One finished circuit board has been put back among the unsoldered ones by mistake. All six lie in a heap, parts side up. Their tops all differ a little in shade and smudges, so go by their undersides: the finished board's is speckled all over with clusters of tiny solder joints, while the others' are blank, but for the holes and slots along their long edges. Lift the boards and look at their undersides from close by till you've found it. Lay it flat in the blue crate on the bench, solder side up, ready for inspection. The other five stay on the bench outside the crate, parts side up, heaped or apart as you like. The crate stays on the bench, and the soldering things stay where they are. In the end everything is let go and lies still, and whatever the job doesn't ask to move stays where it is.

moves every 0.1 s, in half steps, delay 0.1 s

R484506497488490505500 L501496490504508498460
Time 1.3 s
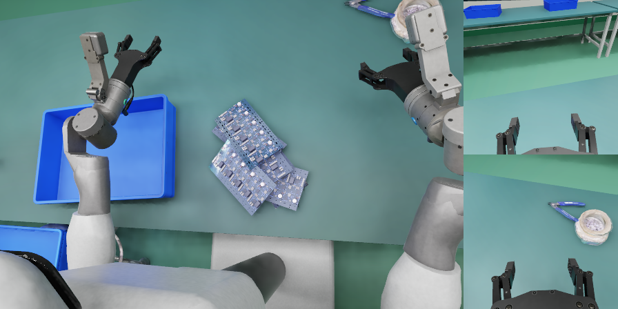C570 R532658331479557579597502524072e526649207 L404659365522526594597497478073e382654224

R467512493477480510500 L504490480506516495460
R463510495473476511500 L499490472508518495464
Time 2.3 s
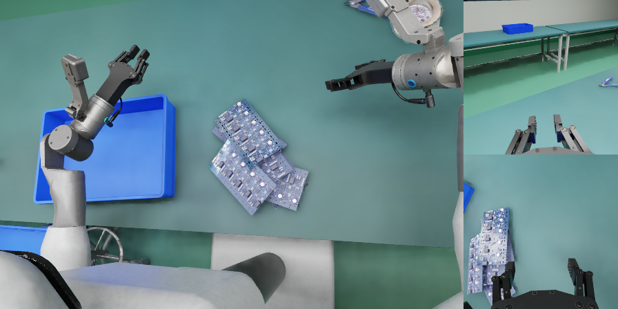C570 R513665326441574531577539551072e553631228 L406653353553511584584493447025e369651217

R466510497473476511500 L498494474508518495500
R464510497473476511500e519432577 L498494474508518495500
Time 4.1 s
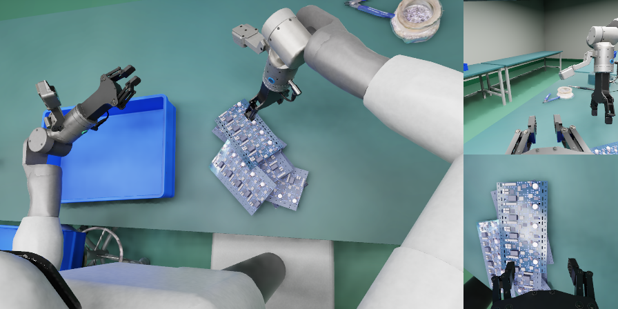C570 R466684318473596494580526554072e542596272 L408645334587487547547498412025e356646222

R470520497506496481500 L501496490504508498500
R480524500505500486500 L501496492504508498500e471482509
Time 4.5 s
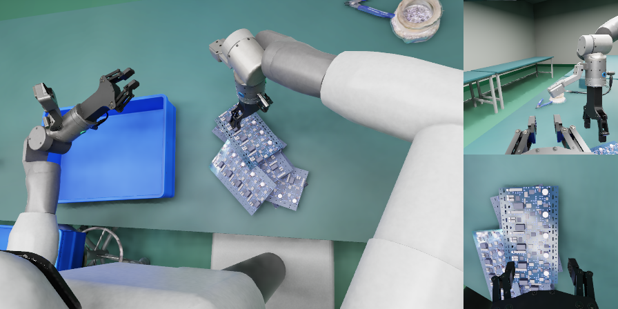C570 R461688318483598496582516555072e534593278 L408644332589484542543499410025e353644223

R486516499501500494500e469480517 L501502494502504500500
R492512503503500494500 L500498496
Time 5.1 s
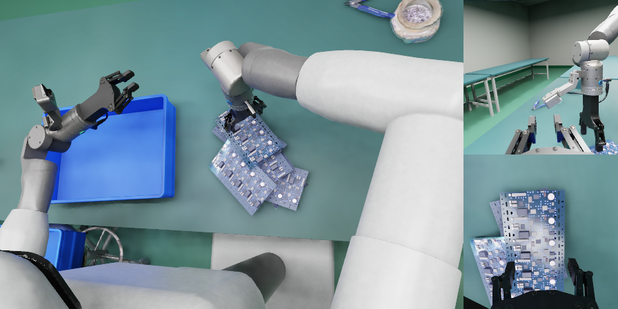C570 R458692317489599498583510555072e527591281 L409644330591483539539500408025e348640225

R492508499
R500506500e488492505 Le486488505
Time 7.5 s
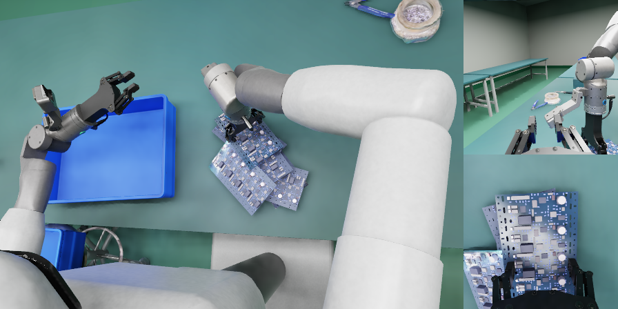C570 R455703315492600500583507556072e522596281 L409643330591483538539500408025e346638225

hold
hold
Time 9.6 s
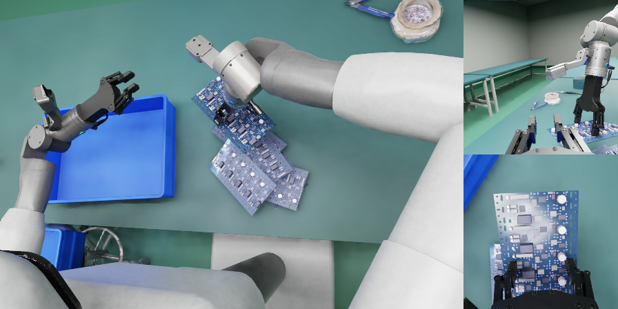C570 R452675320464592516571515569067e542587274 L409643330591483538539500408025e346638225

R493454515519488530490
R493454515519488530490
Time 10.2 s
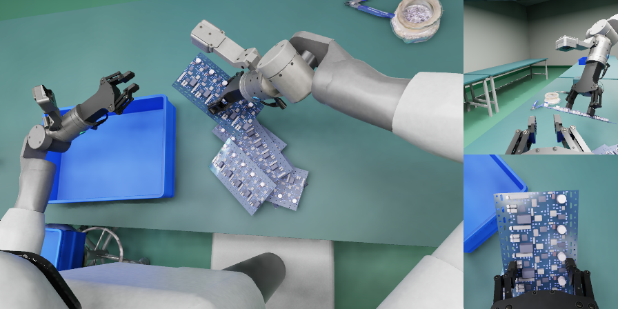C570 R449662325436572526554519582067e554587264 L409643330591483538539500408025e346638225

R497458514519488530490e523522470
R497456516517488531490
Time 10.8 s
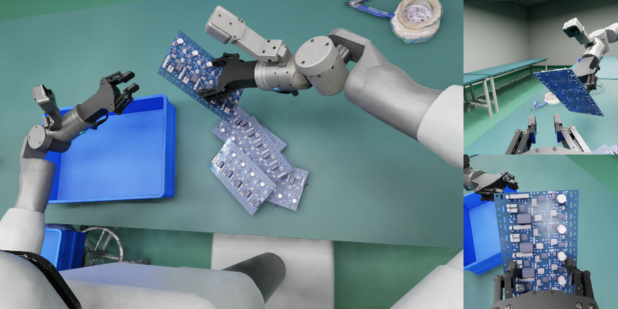C570 R446648328413542526535515593067e558592259 L409643330591483538539500408025e346638225

R498458520519488530490
R496458520521488528490
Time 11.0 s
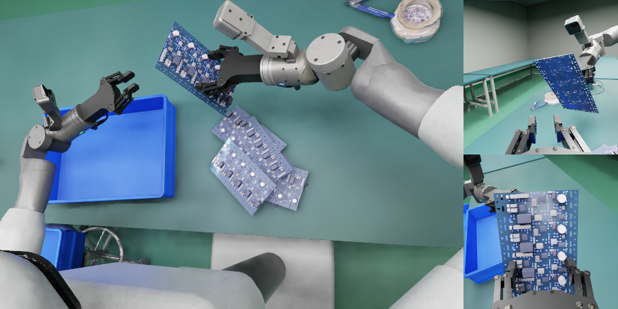C570 R446643330408530524529512595067e558594259 L409643330591483538539500408025e346638225

R496458520521488528490e481540508
R496458520519488528490e475544510
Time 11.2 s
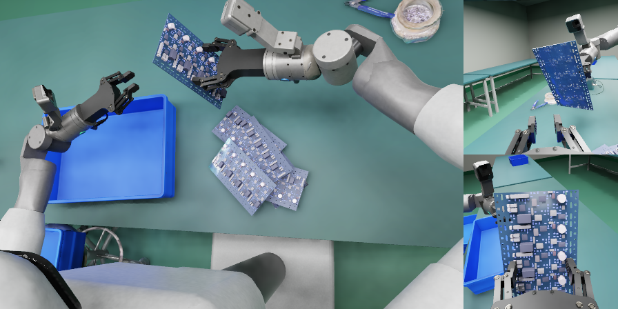C570 R445638331404518521523507597067e556597260 L409643330591483538539500408025e346638225

R496458520519488530490
R497476514512494519490
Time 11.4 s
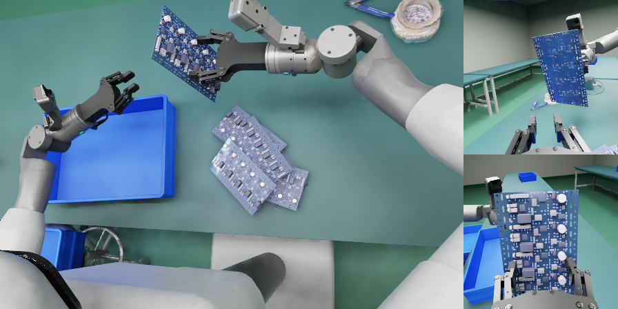C570 R444634333402506517517502599067e554601261 L409643330591483538539500408025e346638225

R501496510
R502498504
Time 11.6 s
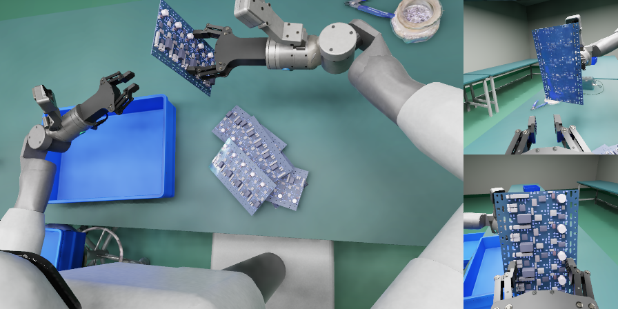C570 R444633334401501515515500599067e551603262 L409643330591483538539500408025e346638225

R502496504
R502496504
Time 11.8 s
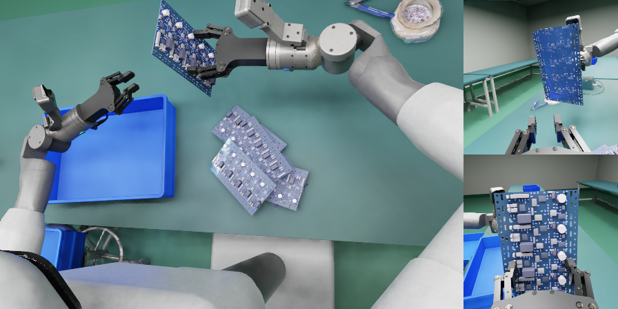C570 R444633334401501516516500599067e551603262 L409643330591483538539500408025e346638225

R502496504
hold
hold
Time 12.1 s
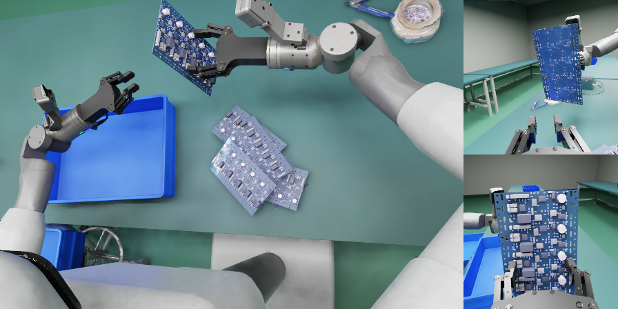C570 R444632334401501516516500599067e552603262 L409643330591483538539500408025e346638225

hold
R493500509502516502490 L514504501496494502500
R487504515502532504490 L526506504490486503500
R485510507500536504490 L536506497488484505500
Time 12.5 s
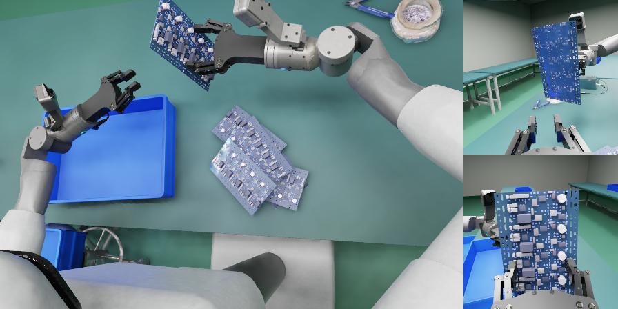C570 R443632337404499528528498596067e553604261 L411644331589485544544498410025e346638223

R485512507500536504490 L536506497488482505500
R485510507500536504490 L536504497488482503500
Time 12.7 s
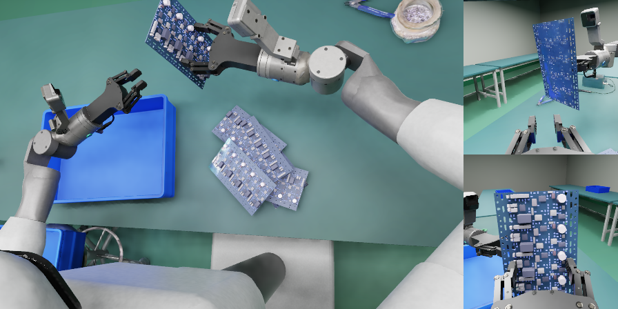C570 R442633339407498538538498593067e554605259 L413645332587488549549496413025e345638220

R484510505501536506490 L538504495488484503500
R484510505501534506490e491538487 L538504495490484503500
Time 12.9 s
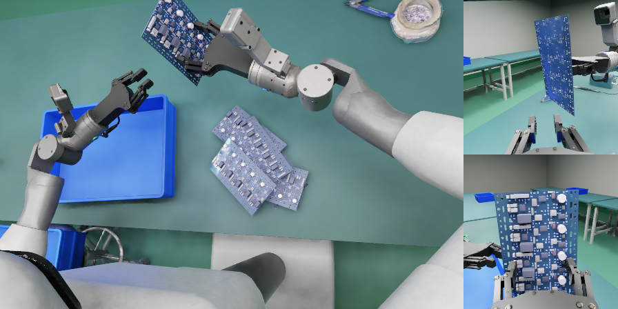C570 R441633341416495554554498584067e554608258 L417645332582492556556492417025e346639216

R480510506501534506490e481544492 L538504497490484503500
R481508510501536506490 L540506496488484503500
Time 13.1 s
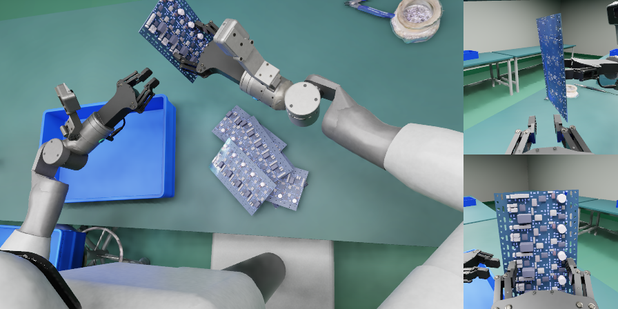C570 R440634342421494562562498579067e553610257 L420646332579495561560491421025e347639214

R479508508500536504490 L538506497488484503500
R484506499500520502490 L537502505494490503500
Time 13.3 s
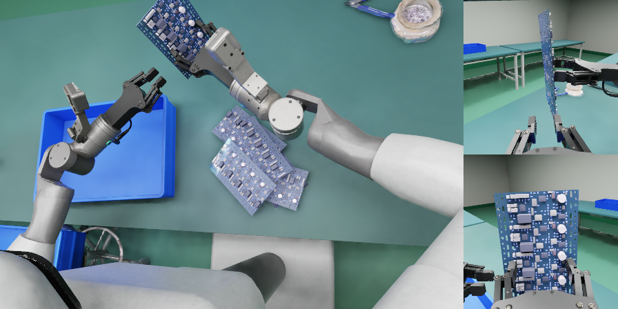C570 R439635344431492572572499569067e550614257 L423646332575498566565489425025e348640212

R489502493 L531500511
L524496516
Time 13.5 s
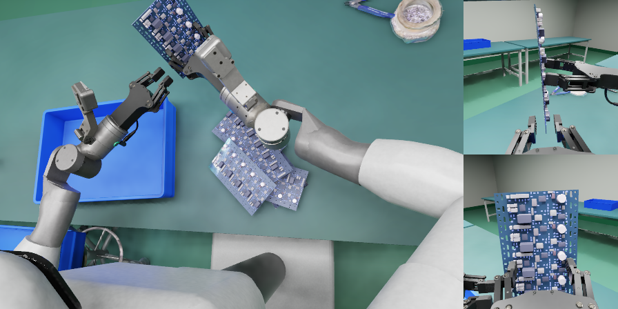C570 R437635344435492575576500565067e548616258 L427647333573500568567488427025e350641212

L517500514
L515500513
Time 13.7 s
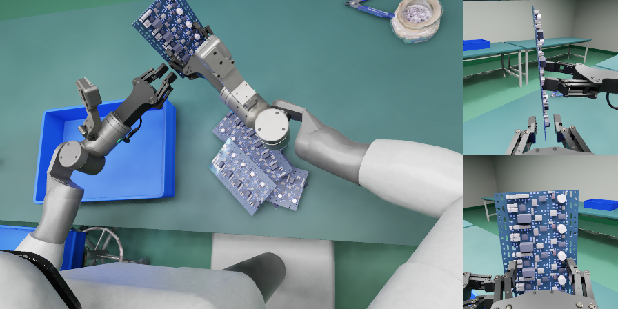C570 R437635344435492575576500565067e548616258 L429646335573500568567488427025e351642214

L513502511
L511500509
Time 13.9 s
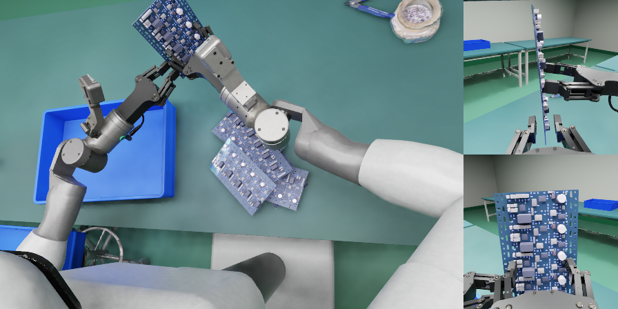C570 R437635344435492575576500565067e548616258 L430646336573500568567488427025e352643215

L511502509
L511502509
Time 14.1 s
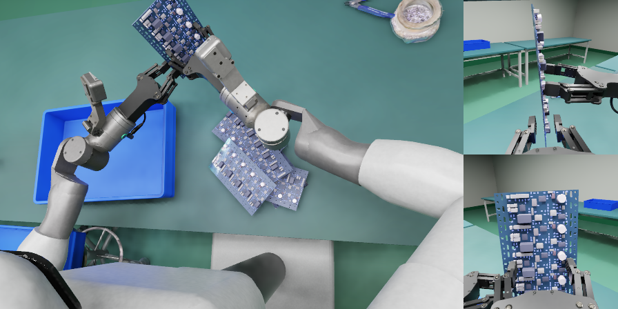C570 R437635344435492575576500565067e548616258 L430646337573500568567488427025e353643216

L511502507
L506500503
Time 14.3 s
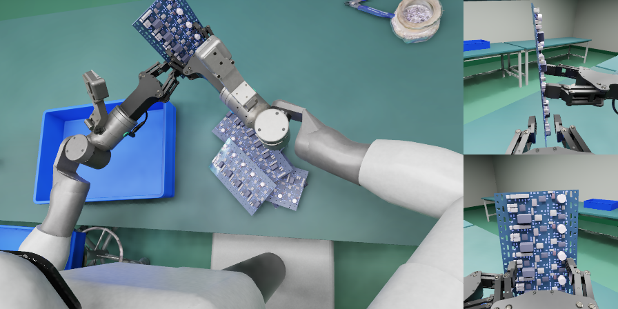C570 R437635344435492575576499565067e548616258 L431646338573500568567488427025e353644217

hold
hold
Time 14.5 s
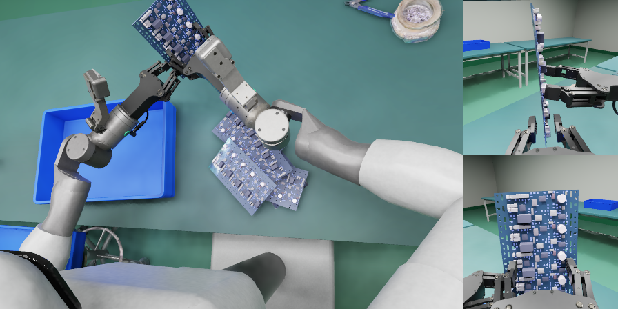C570 R437635344435492575576499565067e548616258 L432646338573500568567488427025e353644217

hold
L500500500500500500474
L500500500500500500474
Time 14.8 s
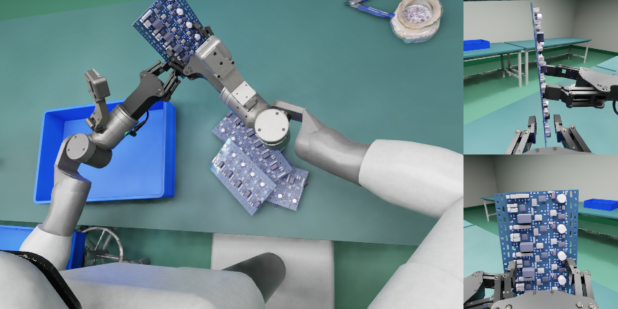C570 R437635344435492575576499565067e548616258 L432646338573500568567488427015e354644217

L500500500500500500485
hold
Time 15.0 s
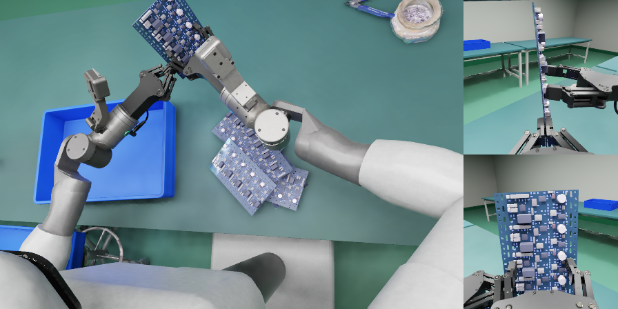C570 R437635344435492575576499565067e548616258 L432647338573500568568488427002e354644217

hold
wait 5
R500500500500500500514
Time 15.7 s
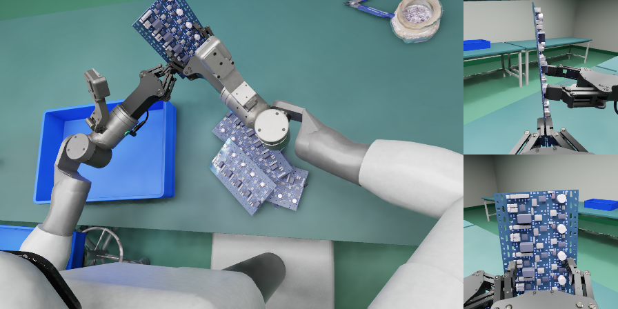C570 R437635344435492575576499565067e548616258 L432647338573500568568488427002e354644217

R500502500500500500506
R500502500500500500506
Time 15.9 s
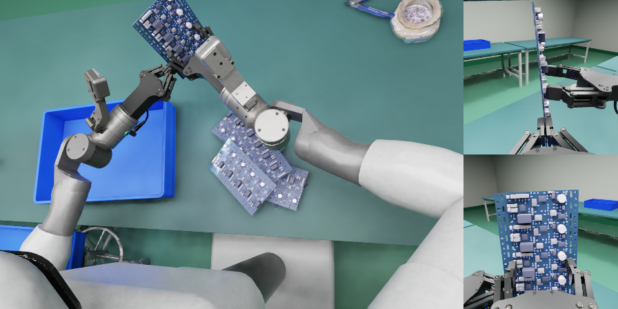C570 R437635344435492576576499565068e548616258 L432647338573500568567488427002e354644217

hold
hold
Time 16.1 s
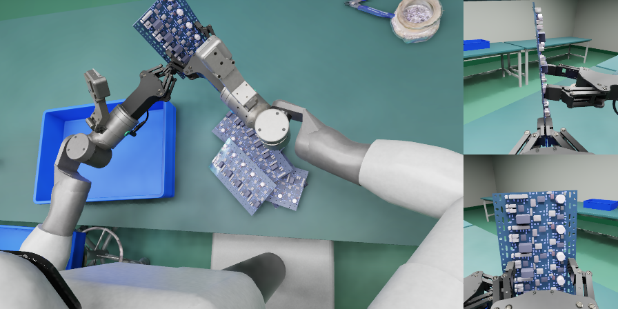C570 R438635344435492576576499565071e548616258 L432647338573500568567488427002e354644217

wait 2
R509498487 L484504520
R518496476 L467506537
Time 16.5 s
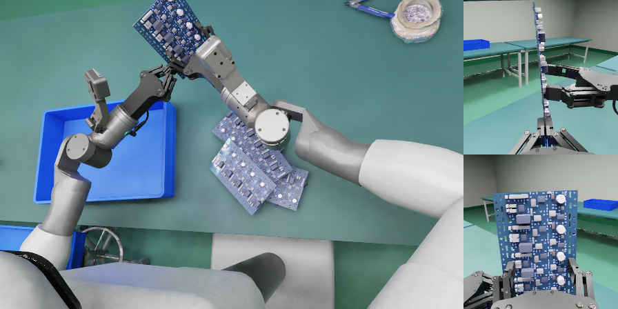C570 R438635343435492575576499565071e549616257 L432647338574500567567488427002e354644218

R522498482 L448510521507502513498
R519500490 L439510494515506529498
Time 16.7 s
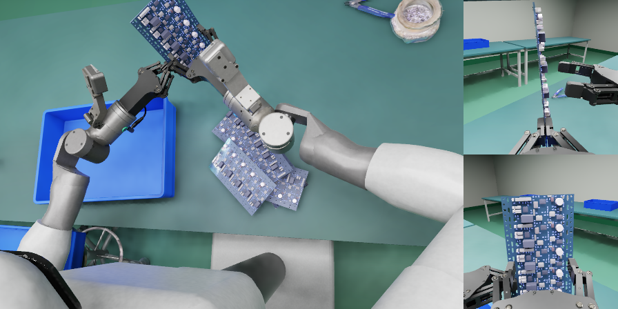C570 R440635341435492575576499565071e551615256 L427648341575501567566491426002e351643219

R518500494 L436516480515506537498
R517500492 L440514477515506537498
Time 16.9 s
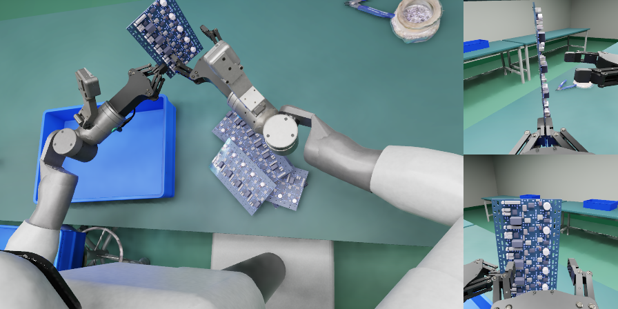C570 R441635341435492575576499565071e552615255 L423649339576506565565500424002e348640219

R517500492 L442514477517508537498
R517500492 L442516477517508537498
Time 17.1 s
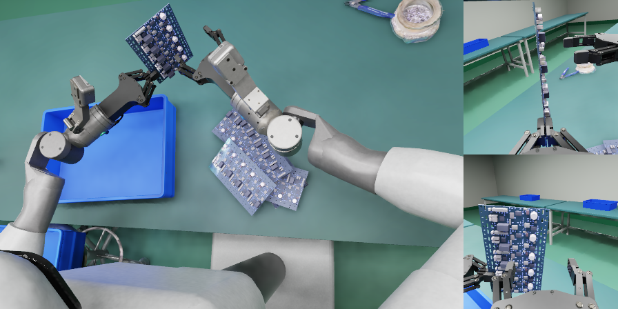C570 R443634340435492575576499565071e553614253 L416651336576513563561516423002e341635217

R518500494 L440516477517506537498
R520500494 L441514475517508537498
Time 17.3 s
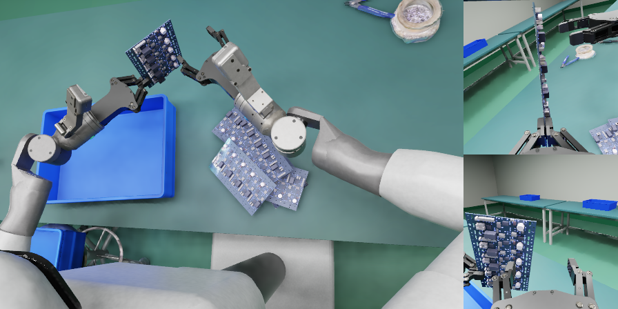C570 R445634340435492575576499565071e554613253 L410653334576519562556529423002e337630215

R520500494 L441514475515508537498
R517500492 L439516475515508537498
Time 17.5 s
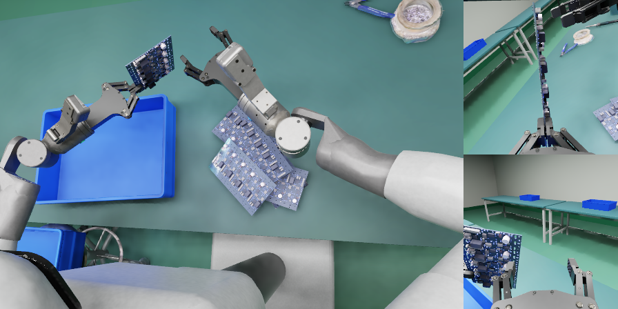C570 R446634339435492575576499565071e555613252 L406654332575524561551538423002e334626214

R517500492 L441514475517508537498
R518500494 L440514477517506537498
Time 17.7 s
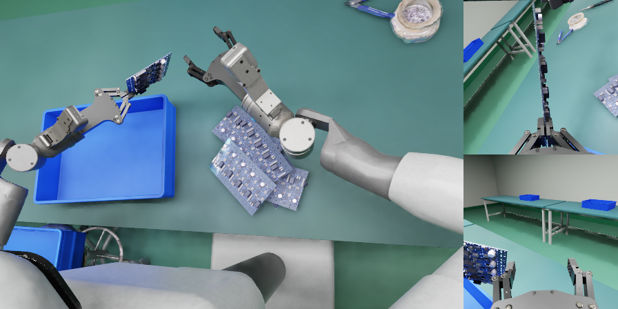C570 R448634338435492575576499565071e557612250 L399657328573532560540551424002e330620211

R518500494 L442514477517506537498
R518500494e510502483 L442514477515506537498
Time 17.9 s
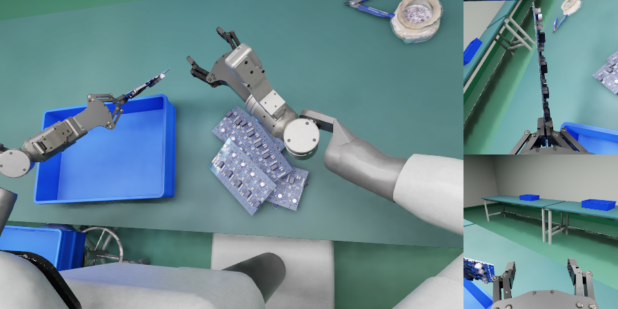C570 R450634338435492575576499565071e558612250 L395658327571536561534558426002e329617209

R517500492e510502481 L442512477515508535498
R520500494 L442510477517508535498
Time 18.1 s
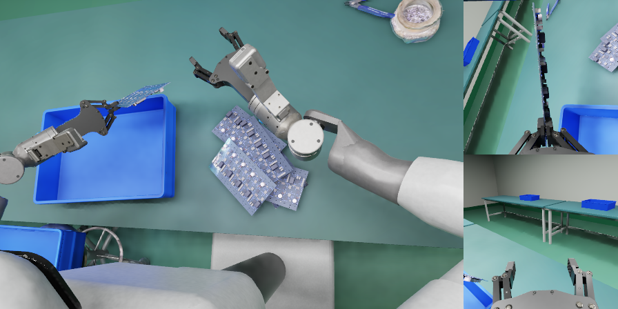C570 R452634337435492575576499565071e559612248 L388660323567543561520568429002e327612206

R518498494 L442512477517506535498
R518498494 L444512477517506535498
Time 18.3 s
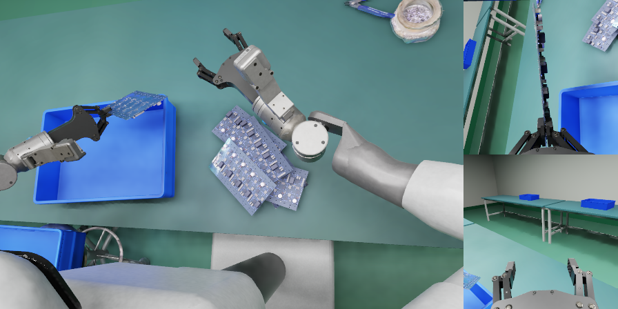C570 R453634337435492575576499565071e560611246 L382662321562548561509574433002e327611202

R518498494 L444510477517508535498
R518498494 L444510477517508533498
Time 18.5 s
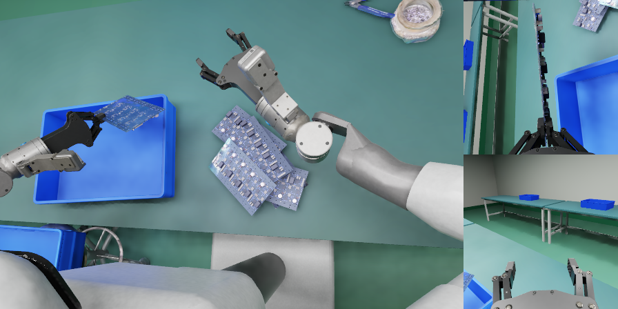C570 R454634336435492575576499565071e561611246 L378663319559552562500577436002e328610199

R518498494 L440514477517506533498
R518498494 L440520477517506535498
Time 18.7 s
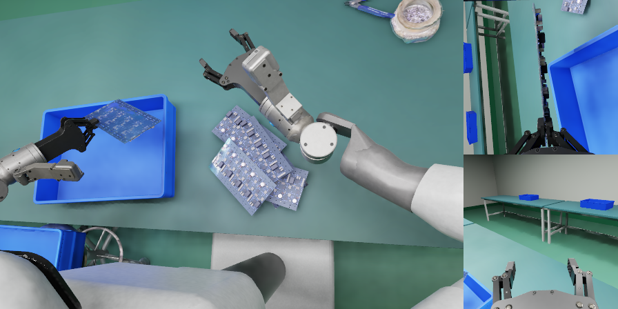C570 R456634336435492575576499565071e562610244 L370665316553556564485580442002e330610194

R518500496 L446534479515504527498
R514500497 L454546482512504519498
